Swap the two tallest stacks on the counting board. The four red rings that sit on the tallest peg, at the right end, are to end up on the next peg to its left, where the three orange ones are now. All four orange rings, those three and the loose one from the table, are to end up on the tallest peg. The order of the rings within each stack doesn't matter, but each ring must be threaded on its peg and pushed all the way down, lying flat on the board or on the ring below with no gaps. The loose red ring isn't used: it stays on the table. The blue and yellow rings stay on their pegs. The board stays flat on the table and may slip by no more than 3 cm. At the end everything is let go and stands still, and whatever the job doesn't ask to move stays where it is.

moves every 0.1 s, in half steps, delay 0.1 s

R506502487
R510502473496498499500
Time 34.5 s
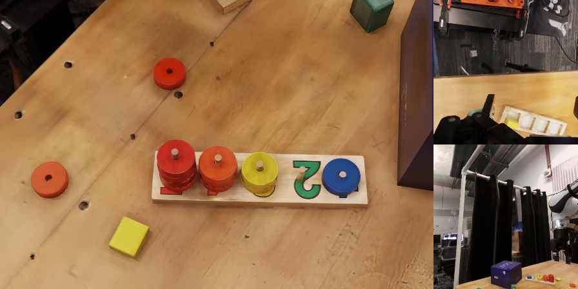C563 R470589386505594533556470577083e382497445

R526510433492496501500
R539514394486492500500
R548526363484488502500
R552536346481486503500
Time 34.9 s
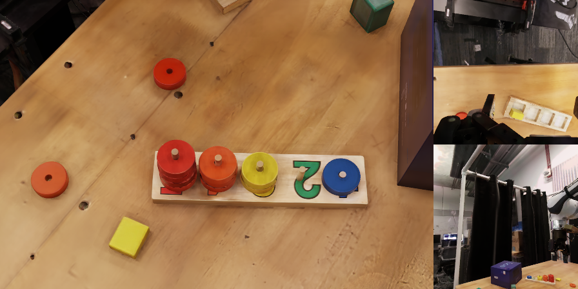C563 R473590379506596529556473579083e386496442

R555546338481486505500
R556552336481486505500
R558556336481486505500
R556558336481486505500
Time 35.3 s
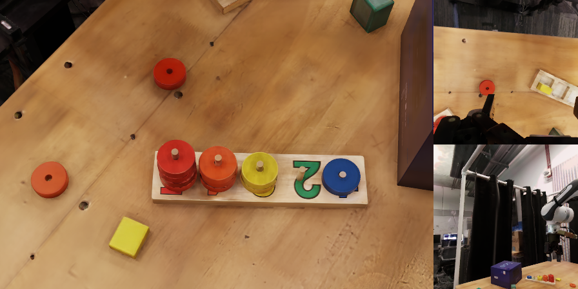C563 R480597359505598520552480583083e400494430

R556562336479486505500
R556564334479484505500
R556568336479484505500
R555570338479484505500
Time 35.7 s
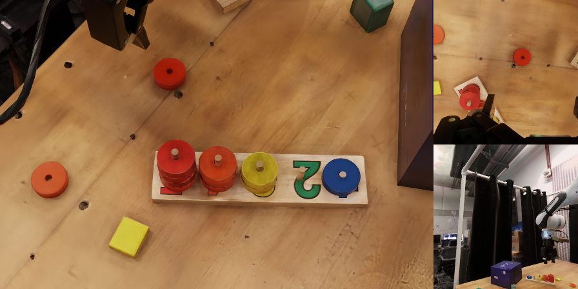C563 R488606337503599511547489587083e416496417

R551564356481486505500
R544556373483488506500
R532540402487490504500
R525526425490492503500
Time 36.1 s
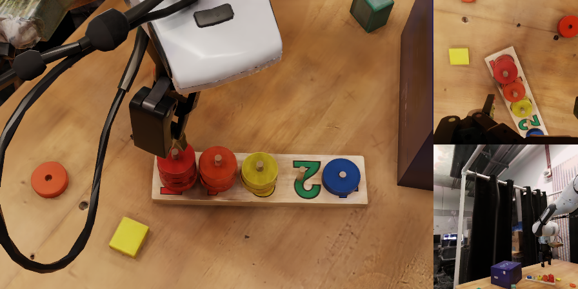C563 R495616319501600504543496590083e428502406

R513510449492494503500
R507500467494494501500
R503494476496494501500
R501494482496496501500
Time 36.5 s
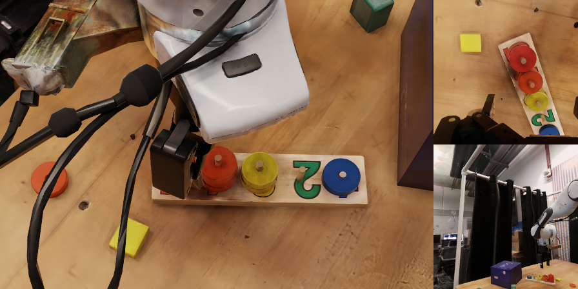C563 R497618314500600502542498591083e433506402

R498494484
R496496485
R498498488
R499500492
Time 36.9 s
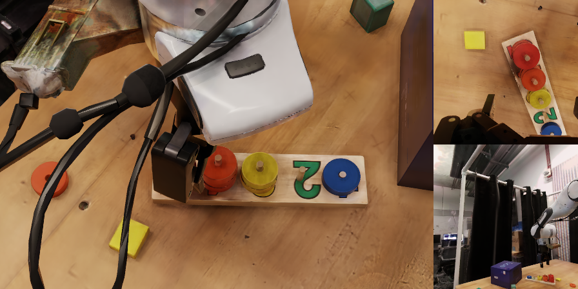C563 R497618312500600500541500591083e433506402

R499500496
hold
hold
hold
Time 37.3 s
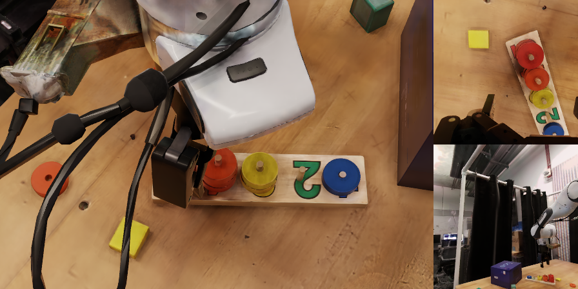C563 R497618311500600500541500591083e433506402

hold
R508500515
R516500529
R516510529500500500479
R512520526500500500479
R505542521500502500475
R500560514500504500485
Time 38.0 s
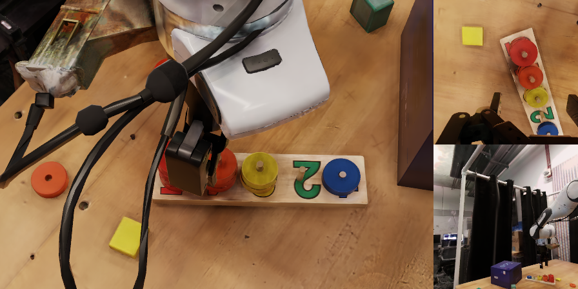C563 R499619313499600500539500592066e434506402

R500574512500504500494
R503578510
R505574511
R507566511
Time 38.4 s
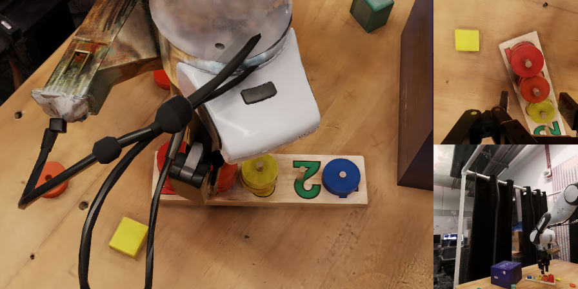C563 R498629313498600500539501592056e437509400

R507550511501504496500
R507536511501506494500
R506524513501506494500
R506516513501506494500
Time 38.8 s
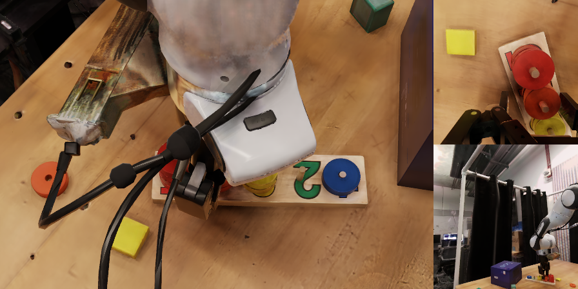C563 R498636313497600499538502592056e440511397

R506512513503506492494
R506510513503506492494
R506510515503506494492
R508510515503506494500
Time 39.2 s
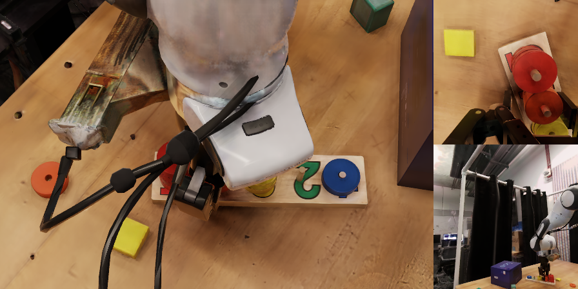C563 R498638313497600499539502592049e440512397

R508508515503506494495
R508506513503506494500
R506506513503506494495
R506504513503506492500
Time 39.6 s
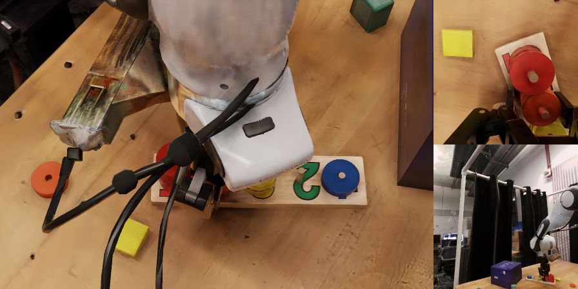C563 R498638313497600499539502592044e440512397

R507504511501504494500
R503504510
R501504510
R500504512
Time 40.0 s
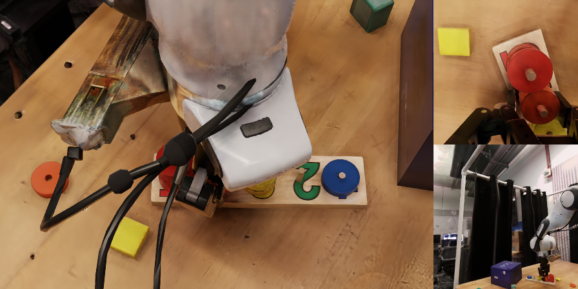C563 R499639313499600499540501592041e440512397

R500502512
R500502512
R500504512
R500504512
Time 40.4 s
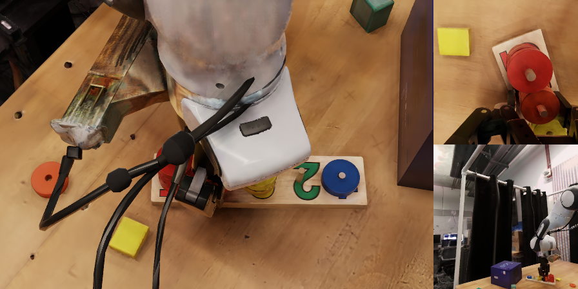C563 R499639313499600499540501592041e440512397

R500502512502502498460
R500502512502502498460
R499504510502500500461
R497504508502500500464
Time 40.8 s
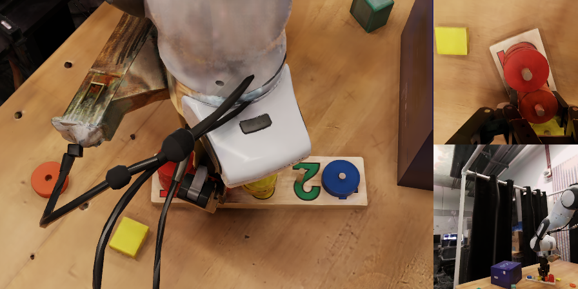C563 R500638314500600499540501591036e440512397

R497504508502500500464
R497504508502500500464
R497504508
R497504508
R497504508
R497504508
R495500509
R495496509
R495486509
R494478511
R495464509
R495450507
R495436505
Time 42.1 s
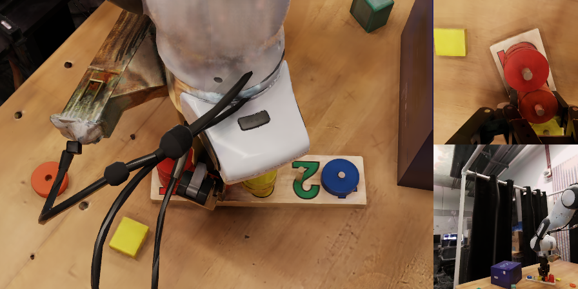C563 R500638315500600499540501591036e439511397

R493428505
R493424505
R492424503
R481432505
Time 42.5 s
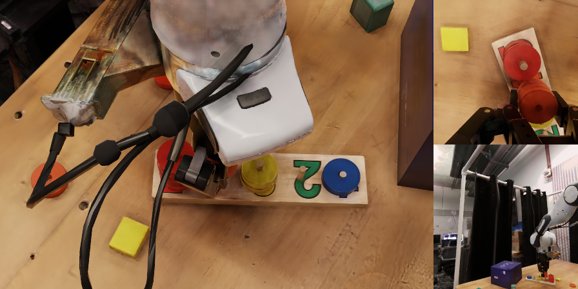C563 R500631315502600500540500591036e436508400

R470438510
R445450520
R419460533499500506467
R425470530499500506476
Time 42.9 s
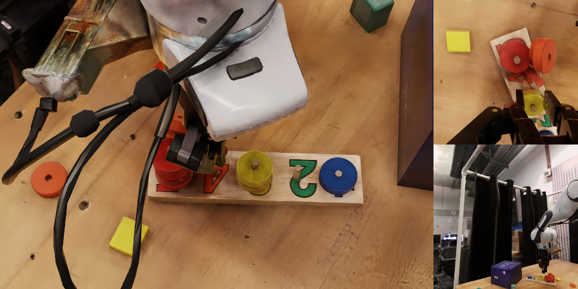C563 R498625317502600500541499591020e433505402

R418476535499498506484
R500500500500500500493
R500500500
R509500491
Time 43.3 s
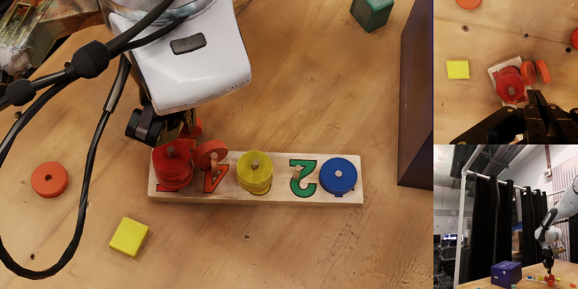C563 R491624321502600502542497591000e428502406

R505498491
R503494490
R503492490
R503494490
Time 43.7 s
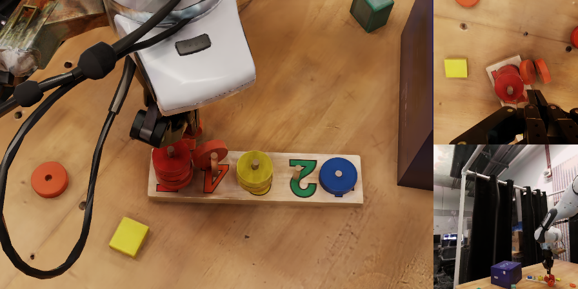C563 R491624321502600502542498591000e428502406

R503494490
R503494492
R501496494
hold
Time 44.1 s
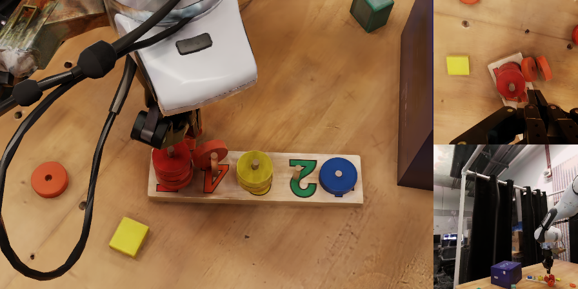C563 R492624321502600501542498591000e428502406

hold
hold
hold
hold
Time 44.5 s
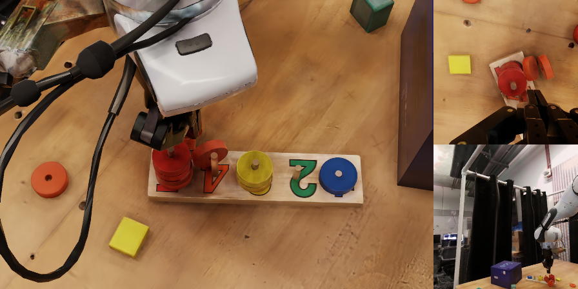C563 R492624320502600501542498591000e429503406

hold
hold
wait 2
R500494500502500500524
R500490500502500500524
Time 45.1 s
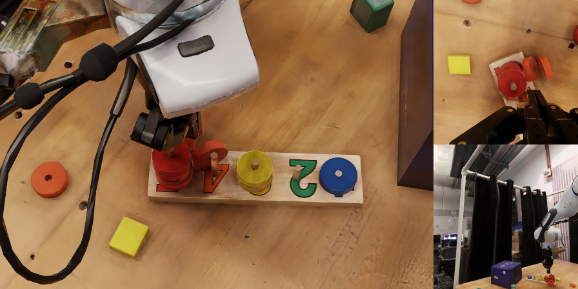C563 R492624320502600501542498591001e429503405

R506486501500484500522
R512484502500466500513
R520488503500450500500
R526490504498440502500
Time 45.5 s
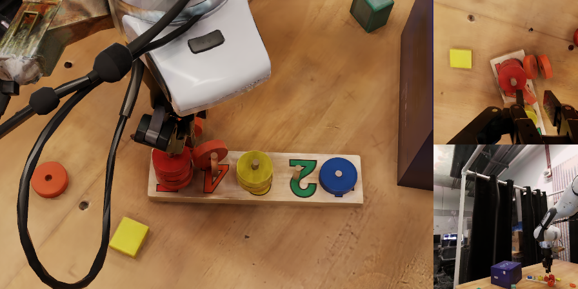C563 R492622320502600502532498595024e429503405

R530496502498436502500
R530500500498432502500
R527506498497432504500
R523510495497432504500
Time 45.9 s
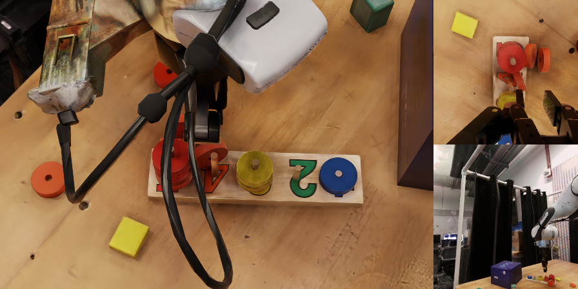C563 R497621322502600502500498600024e430503405

R515516492495438503500
R509522491495442503500
R501516490495462503500
R499510490496478501500
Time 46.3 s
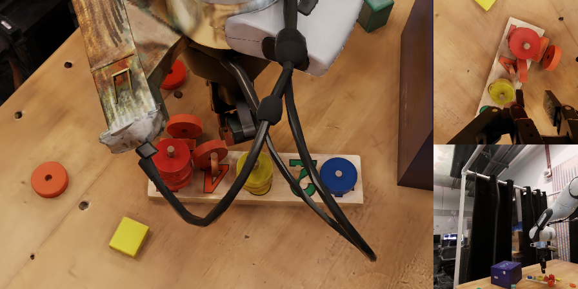C563 R501623322500600503470498595024e432505404

R498504488496490501500
R498500488496494501500
R497500490496496501500
R497500492
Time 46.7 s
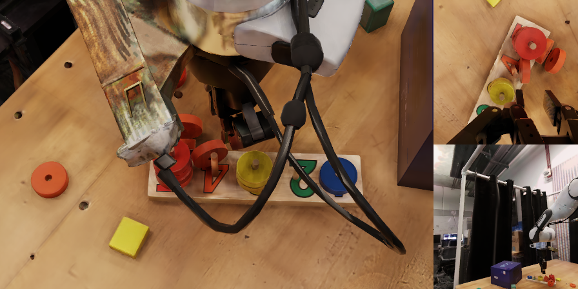C563 R501624322500600503464497593024e433505403

R497500493
R499500494
R501500496
hold
